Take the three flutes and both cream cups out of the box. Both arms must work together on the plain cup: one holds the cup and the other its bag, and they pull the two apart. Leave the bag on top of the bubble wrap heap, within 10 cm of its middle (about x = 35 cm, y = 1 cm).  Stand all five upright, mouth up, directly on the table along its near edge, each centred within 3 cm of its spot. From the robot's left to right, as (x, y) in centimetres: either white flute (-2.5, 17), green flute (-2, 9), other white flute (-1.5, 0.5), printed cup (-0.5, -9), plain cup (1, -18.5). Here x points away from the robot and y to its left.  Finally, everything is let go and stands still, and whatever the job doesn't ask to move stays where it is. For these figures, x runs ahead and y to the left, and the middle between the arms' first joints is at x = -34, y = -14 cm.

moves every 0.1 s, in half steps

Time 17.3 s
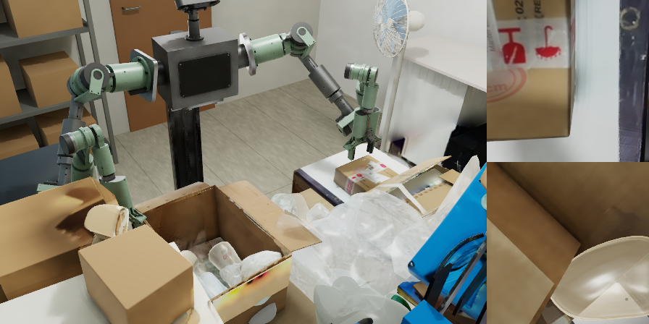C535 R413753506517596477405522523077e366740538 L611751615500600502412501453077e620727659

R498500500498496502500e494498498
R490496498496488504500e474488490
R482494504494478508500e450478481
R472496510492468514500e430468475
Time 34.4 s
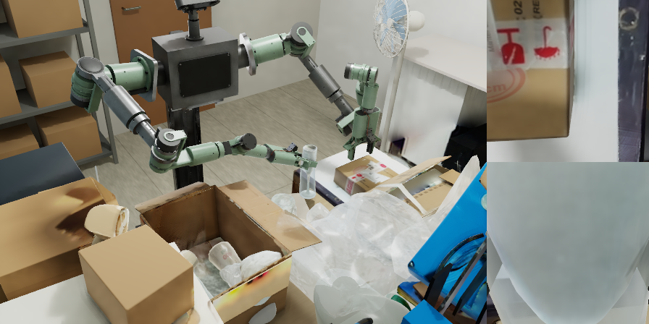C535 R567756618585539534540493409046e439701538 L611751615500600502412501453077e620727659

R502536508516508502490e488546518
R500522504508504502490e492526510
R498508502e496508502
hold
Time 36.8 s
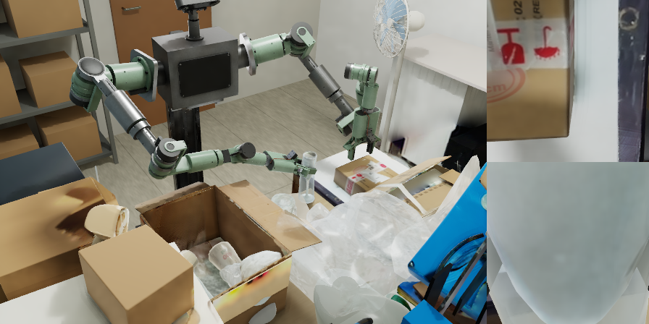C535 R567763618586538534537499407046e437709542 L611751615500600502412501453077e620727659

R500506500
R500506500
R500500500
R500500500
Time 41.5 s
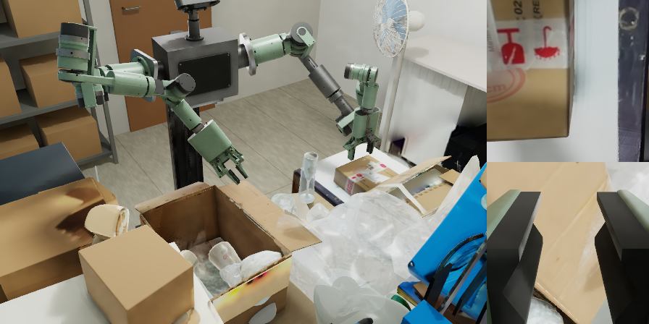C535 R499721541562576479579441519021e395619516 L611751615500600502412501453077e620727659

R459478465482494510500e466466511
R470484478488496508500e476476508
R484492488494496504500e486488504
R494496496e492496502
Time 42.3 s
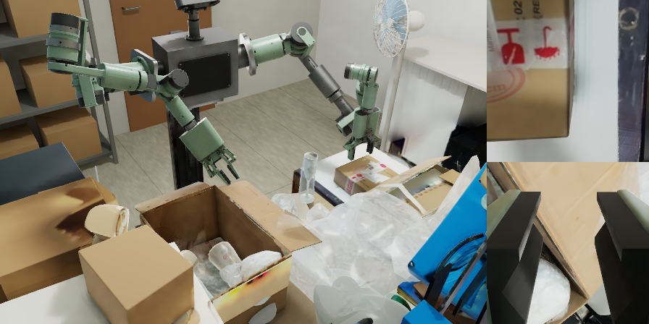C535 R493718537559577475581447525021e390614517 L611751615500600502412501453077e620727659

R500502500e502500500
R500508492498500504500e504504498
R498518482498500508500e508508496
R498524472498500510500e506512494
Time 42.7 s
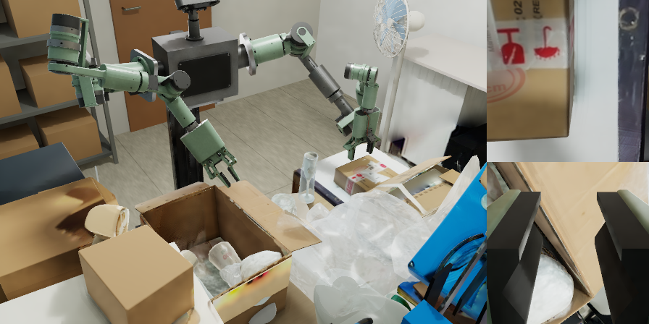C535 R493720534556578474582450527021e391615517 L611751615500600502412501453077e620727659

R497532466498500514500e510518492
R493540460498500516500e512522490
R489548454498498518500e512526488
R487554452498498520500e514530488
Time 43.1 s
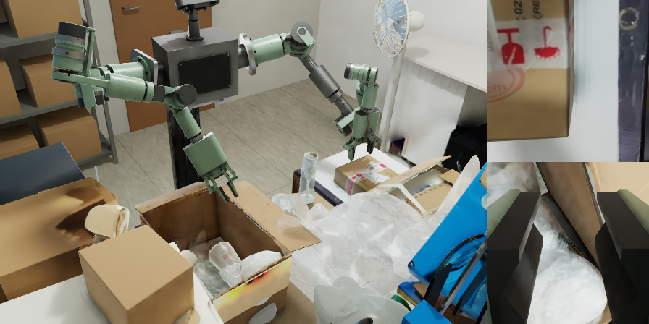C535 R491729524546584473588462529021e393620515 L611751615500600502412501453077e620727659

R485558450500498522500e516532488
R481564450502496524500e516534488
R477566450502494524500e516538486
R473570450504494524500e516540486
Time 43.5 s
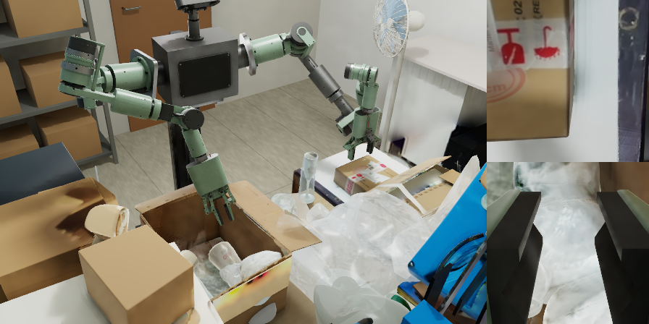C535 R487742513531592475592478534021e397627512 L611751615500600502412501453077e620727659

R471570454506492522500e516540488
R469570456506490522500e514542488
R469570458508492522500e516544488
R469568462510492520500e514544490
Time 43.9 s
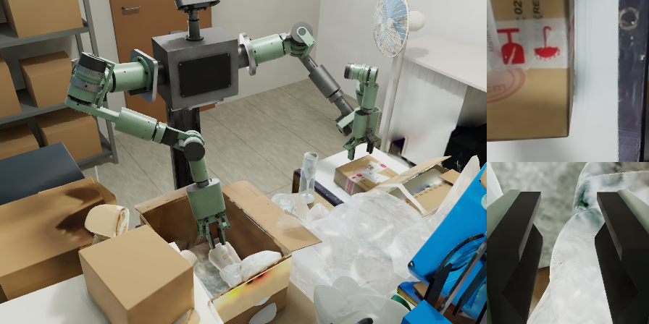C535 R481757503517597481591492540021e400636509 L611751615500600502412501453077e620727659

R467566463510490518500e512544490
R468562468510488516500e510542492
R470558470510490512500e508540492
R470554474510490510500e506538494
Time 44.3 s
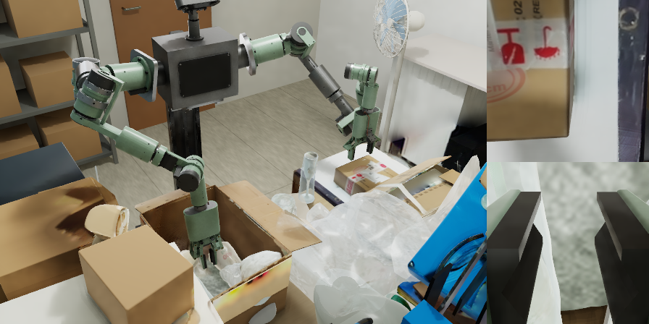C535 R474770496507599489587499549021e402645508 L611751615500600502412501453077e620727659

R472550476510490510500e508536496
R476544476508492508500e508534496
R480538482506492506500e504530496
R482532486506492504500e502526498
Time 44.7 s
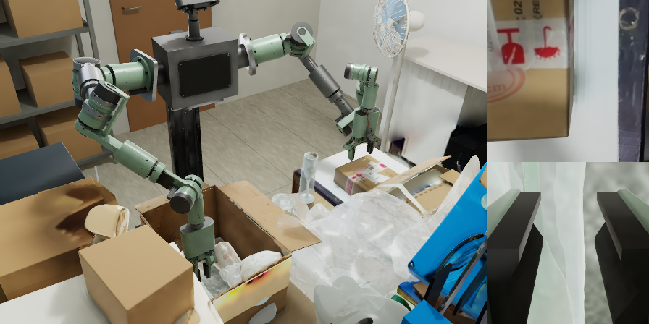C535 R469778491503600495583500555021e403652507 L611751615500600502412501453077e620727659

R484526488506494502500e502520498
R488518490e502514500
R494510496502498502500e504510500
R498504498e504506500
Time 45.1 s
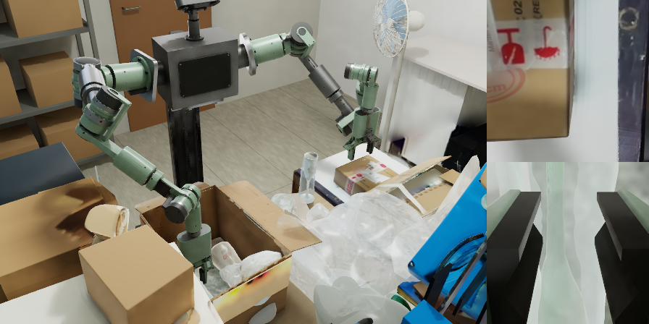C535 R467782489501600498582500557021e403654507 L611751615500600502412501453077e620727659

hold
hold
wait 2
R496512502500504500500
R490522504
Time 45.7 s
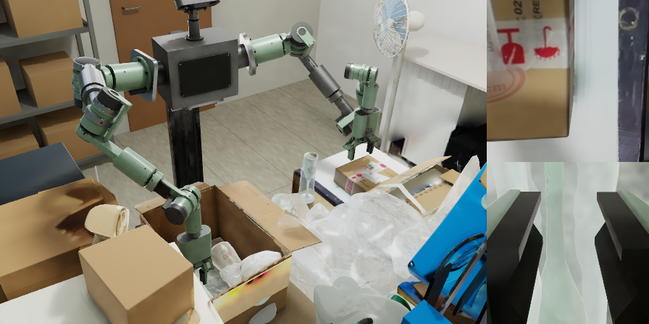C535 R467783490501600498583500556021e404655507 L611751615500600502412501453077e620727659

R490522504500504500500
R494524502
R498526500
R500524500
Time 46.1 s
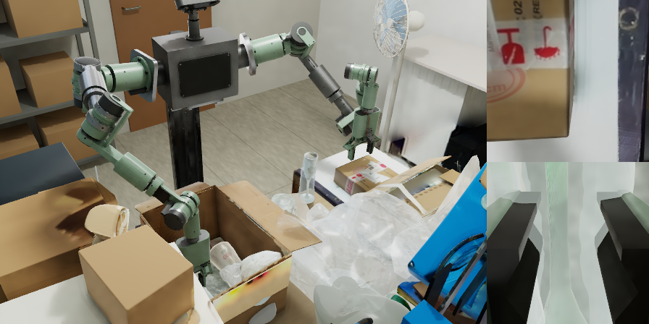C535 R465788490501600498584500555021e404659507 L611751615500600502412501453077e620727659

R500526500
R500526500
R500524500
R500514498
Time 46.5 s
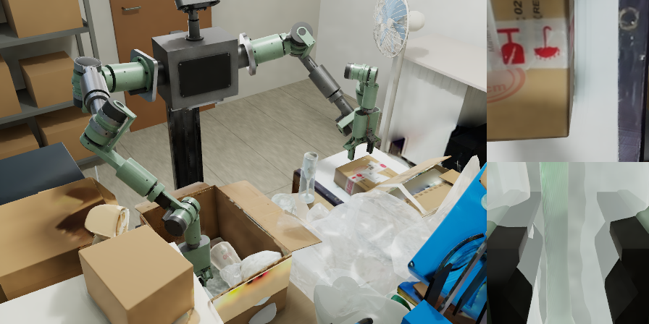C535 R466793490501600498584500555021e405662507 L611751615500600502412501453077e620727659

R500504500
hold
R500500500500500500479
R500500498500500500479
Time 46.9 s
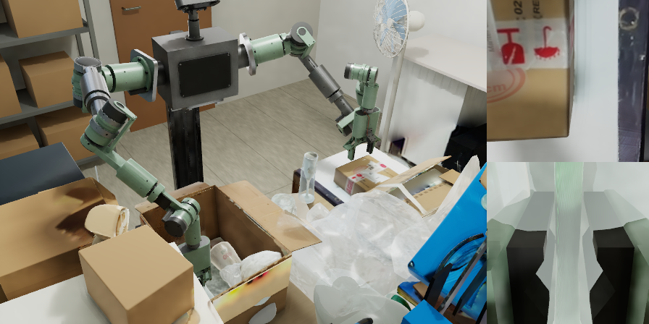C535 R466794490501600498584500555010e405662507 L611751615500600502412501453077e620727659

R500500498500500500490
R500500500500500500492
R500500500500500500492
R498500500500500500492
R502458494
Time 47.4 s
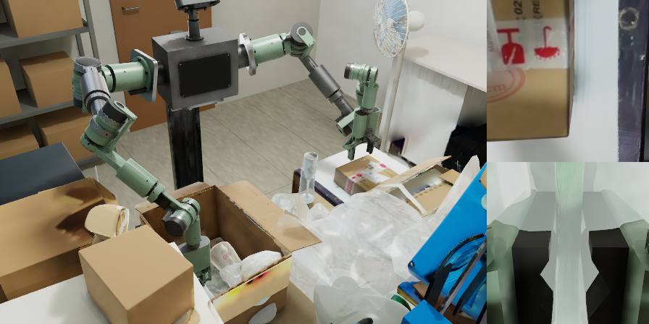C535 R465793491500600499584500555009e405662507 L611751615500600502412501453077e620727659

R506416488
R506444490
R502486498
hold
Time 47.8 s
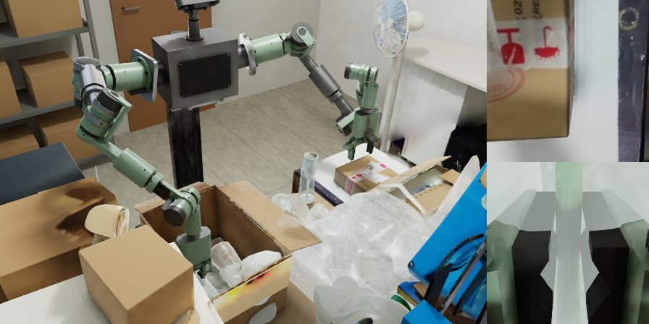C535 R467783489501600498584500555009e403654507 L611751615500600502412501453077e620726658

hold
hold
R494460508488508494492 L484474484494512500500
R488420516474516486492 L466448467488526498500
R484406518472514484492 L461438461486530498500e521452462
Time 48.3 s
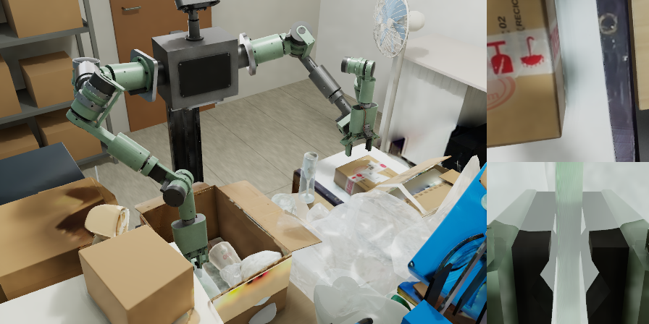C535 R464774492507599487588501547009e400642508 L606744610500600496407499464077e620723653

R488402518472512484492 L463438461486528498500e530442470
R498406518472512486492 L465438463486528498500
R508412518472510486492 L463438463486528498500
R522428518472490488492 L461438461484528498500e522440470
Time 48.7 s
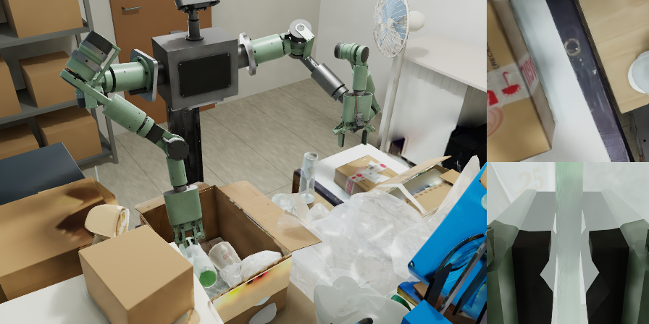C535 R464755496516593466592499539009e399620516 L598731602500599485401498485077e623713645

R536438521474472492492 L461438461484530498500e530430480
R546444523476470494492 L465438463486528498500
R550450527478472494492 L463440463486528498500
R552450525476472492492 L461438463486528498500e510438474
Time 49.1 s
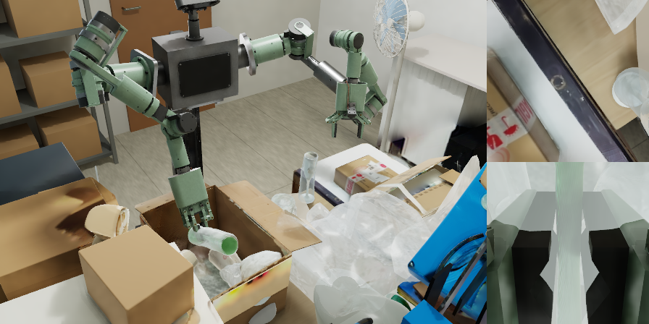C535 R473744501529584454582503557009e404611523 L590718594497597475400499507077e625701638

R554450527476472492492 L461438463486528498500e514434480
R554450529476472494492 L465436463486528496500
R552450527478472492492 L463438461486528498500
R552450527478472492492 L461438461486528498500
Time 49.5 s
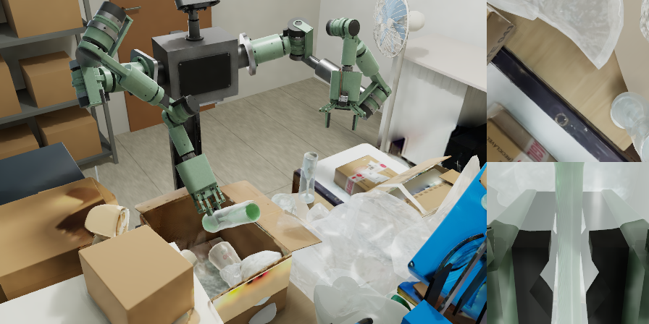C535 R484733507544574448569509572009e409608528 L582705587493594466404504529077e625689632

R552450527476472492492 L461438463486528498500e492454474
R554452527476472492492 L459440463486528498500e492456476
R552452527478474492492 L461440463486526498500
R552450529478474492492 L461438463486528500500
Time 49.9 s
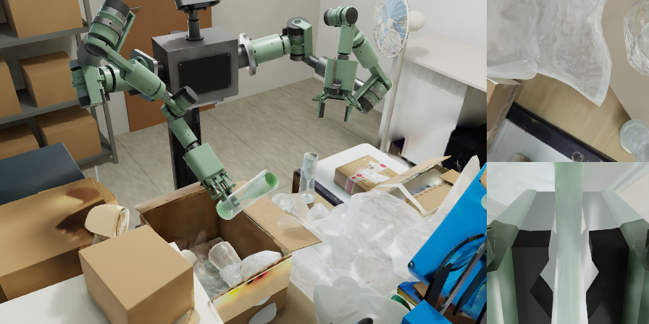C535 R496723512559561447554519582009e412606531 L573692579487590459413509548077e622680626

R552450529478472492492 L461438465486528500500
R552452529476472494492 L461438465486528498500
R552452527476474492492e516492518 L461438463486528498500
R552452529478474492492 L461438463486526498500
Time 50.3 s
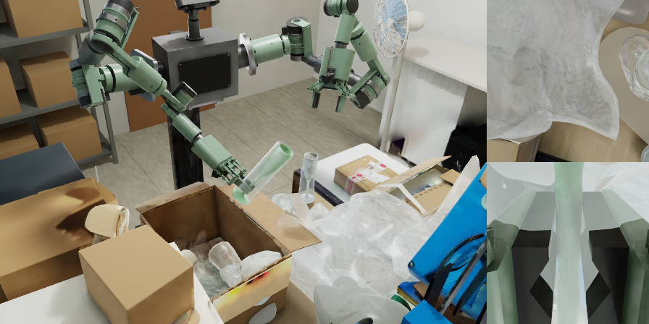C535 R507712519573548451538531587009e415605534 L564679571479586454426517565077e617673621

R552450531478472492492 L461438465486528498500
R552450529478472492492 L459438463486528500500
R552450529476472492492 L461438463486526500500
R550452529478474492492 L461440465486528498500
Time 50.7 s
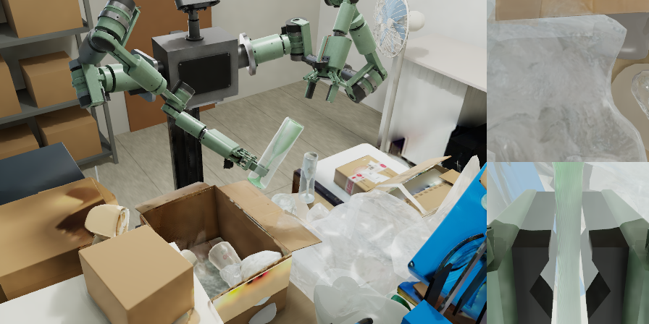C535 R518701525585536461521544587009e415604535 L555666563469581451442525578077e612666616

R550452529478474492492 L459438465486528498500
R550452529476474492492 L459438465486526498500
R550452529478474494492 L461438465486528498500
R528472514488484496492e488502490 L478464480494516500500
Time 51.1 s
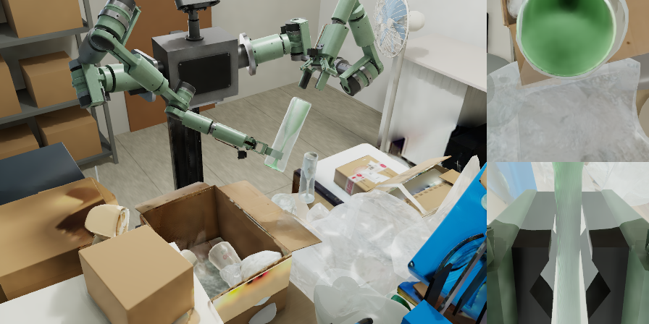C535 R529691531593525473508557581009e415603535 L547653556461577450459534585077e608659613

R506492502e492506490 L494492496
hold
hold
hold
R510486508
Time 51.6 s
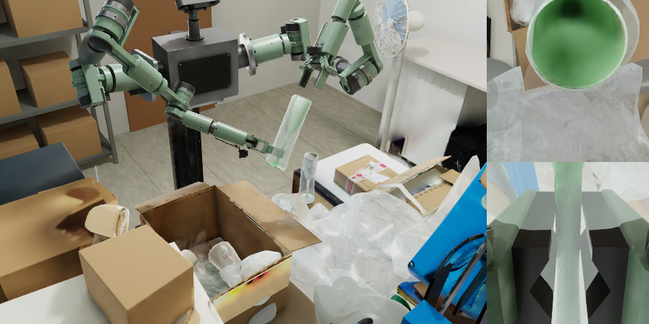C535 R529690531593525473508558581009e414603535 L547652556460577450459534585077e607658613

R522472518
R524468522
R520466522
R514472516
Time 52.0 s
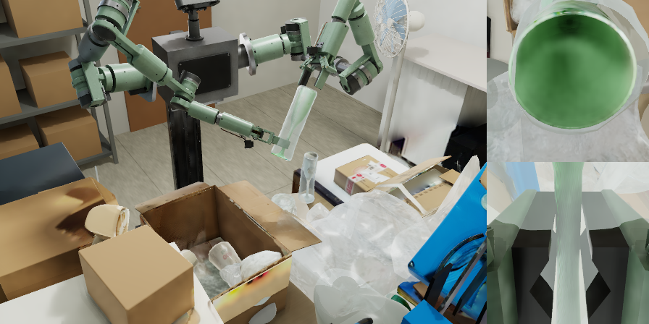C535 R534684535593525473508558581009e415599540 L547652556460577450459534585077e607658613

R510480512
R506490508
R502496502
hold
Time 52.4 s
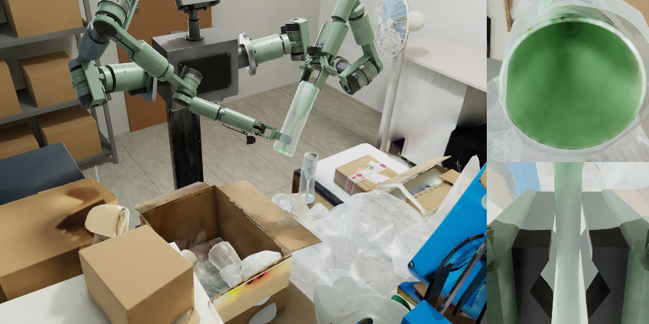C535 R535682536593525473508558581009e415597542 L547652556460577450459534585077e607658613

hold
L500500500500500500460
L500500500500500500460
L500500500500500500465
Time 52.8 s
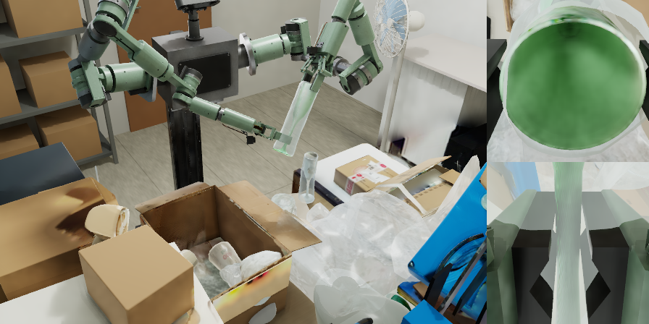C535 R535682536593525473508558581009e415597542 L547652556460577450459534585048e607658613

L500500500500500500484
L500500500500500500486
L500500500500500500487
L500500500500500500487
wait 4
R500502500500500500514
R500500500500500500514
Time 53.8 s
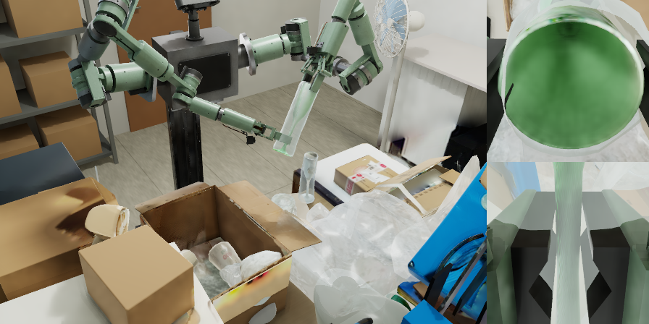C535 R535682536593525473508558581014e415597542 L547652556460577450459534585047e607658613

R500500500500500500512
hold
hold
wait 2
R486480516
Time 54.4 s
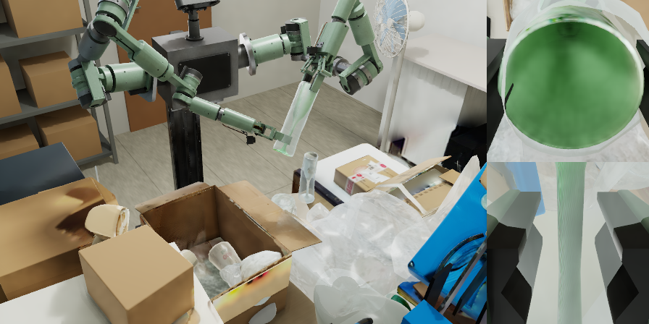C535 R534682537593525473508558581021e414596543 L547652556460577450459534585047e607658613

R472460530
R467454535
R467452535
R482472520
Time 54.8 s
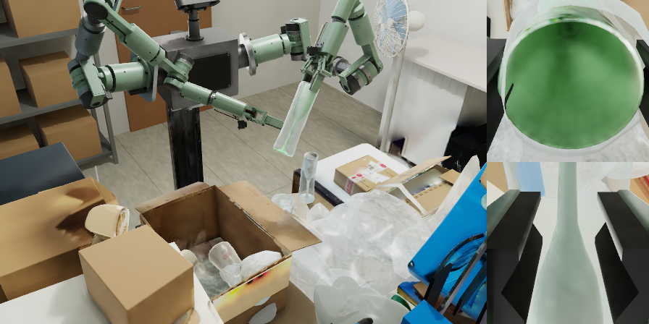C535 R528672544593524474508558581021e408588550 L547652556460577450459534585047e607658613

R496492504
hold
hold
L494552516512502494490e496522498
L483678566540512479490e486576492
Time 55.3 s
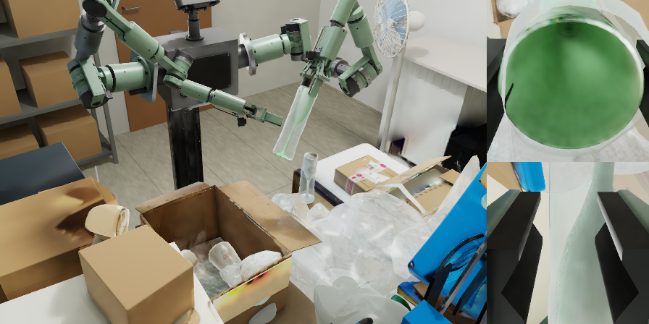C535 R528671544593524474508558581021e408587551 L546663559463582457462529588047e606662612

L482790638569524459490e472632492
L492688598546516473490e480588496
L504670620546520473490e476596506
L517702672559530461490e466624513
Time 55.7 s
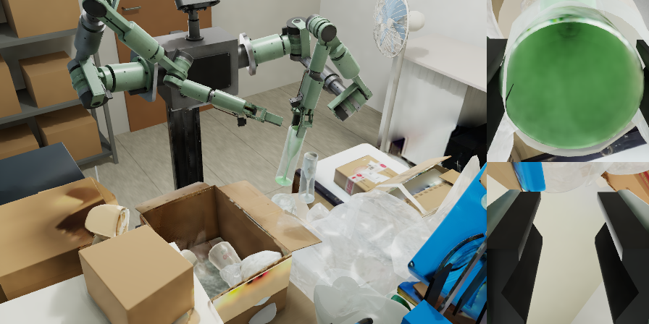C535 R528671544593524474508558581021e408587551 L545709587483599500481496598047e601683612

L516646638544526471490e472600516
L507554554518510490490e488540508
L500510510
hold
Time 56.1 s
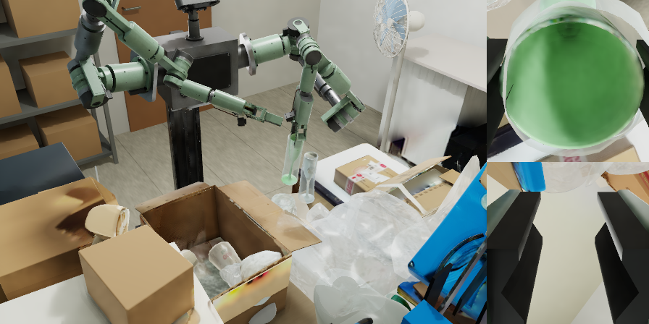C535 R528671544593524474508558581021e408587551 L547722600493599515488484598047e598696614

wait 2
L504520500496500498490e500516506
L510568506490498492490e502556526
L514614518486498490490e501598550
L510626530484498490490e499614566
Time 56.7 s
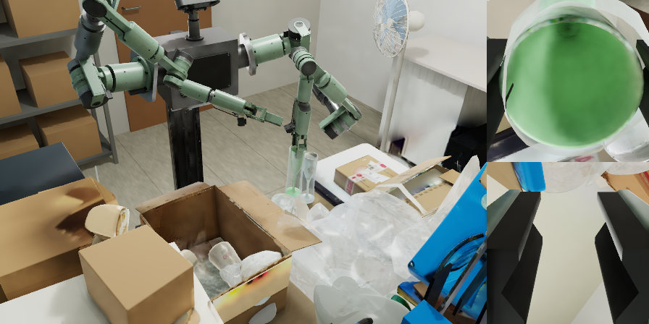C535 R528671544593524474508558581021e408587551 L549739602498600506486494599047e598707620

L501608536484498494490e495602568
L498566528490500498490e497568550
L498526516e498528522
L500506504
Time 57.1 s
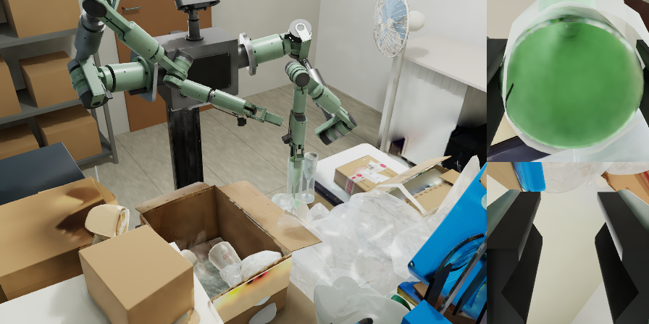C535 R528671544593524474508558581021e408587551 L549751606500600501485499599047e598720629

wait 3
L500502500
L500504500
L500504500
L500504500e520488502
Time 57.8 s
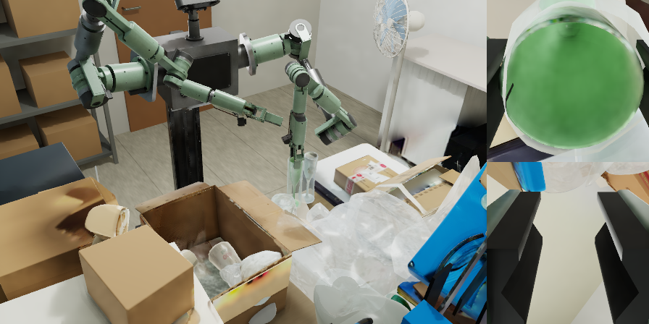C535 R528671544593524474508558581021e408587551 L549751606500600500485500599047e598720629

L500506500e522484502
L502504498
L500504500
L500506500
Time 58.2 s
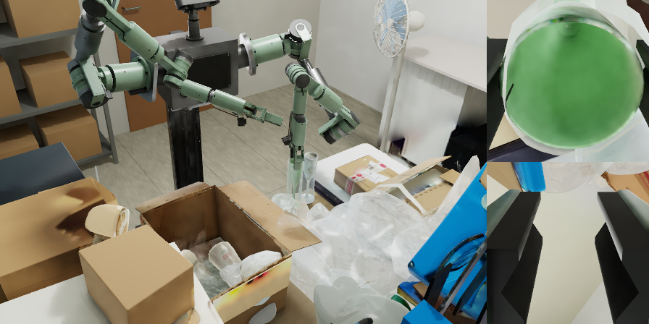C535 R528671544593524474508558581021e408587551 L549752606500600500486500599047e600719629

L500500500
L500500500
hold
L500498500
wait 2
L500498500500500500516
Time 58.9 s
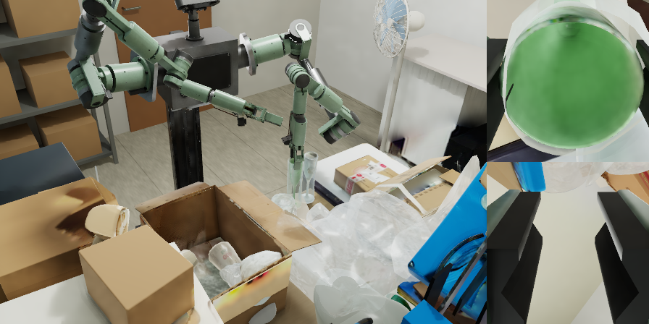C535 R528671544593524474508558581021e408587551 L549752606500600500486500599047e600719629

L500498500500500500516
L500500500500500500513
hold
hold
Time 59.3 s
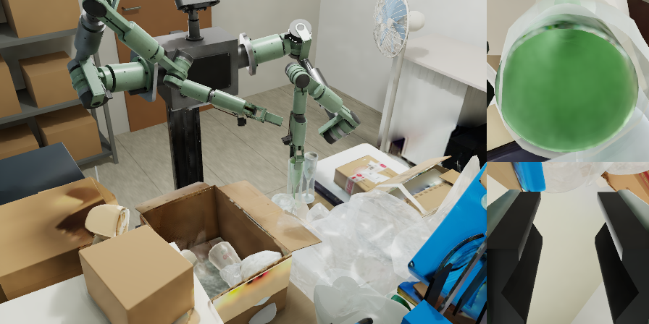C535 R528671544593524474508558581021e408587551 L549752606500600500486500599060e600718629

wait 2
L500466500
L500434500
L502426494496498510500
L502428490494494520500e546450497
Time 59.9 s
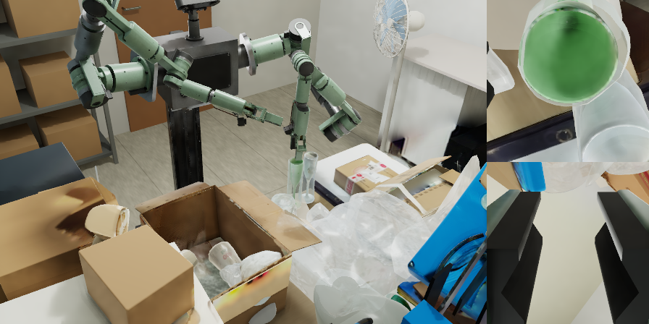C535 R528671544593524474508558581021e408587551 L549740606495600499484500599060e602712625

L504432486492492526505e558458513
L506432484490490530505
L506432486490490532506
L506434486492490532500
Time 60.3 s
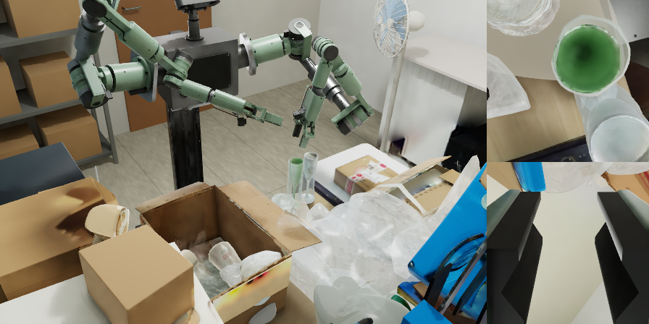C535 R528671544593524474508558581021e408587551 L550725603473596491476503597064e612707629

L506434486492490532505
L506434486490490532505
L506434486492488532506
L506434486492488532505
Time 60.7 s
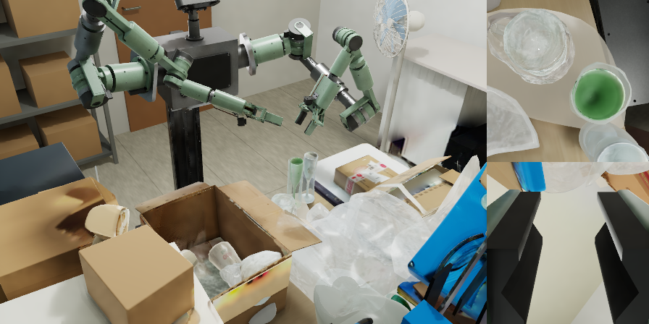C535 R528671544593524474508558581021e408587551 L551710599452585481468503595068e618707635

L506432484490490532505
L506432484490490532500
L506434486492490532506
L506434486492490532505
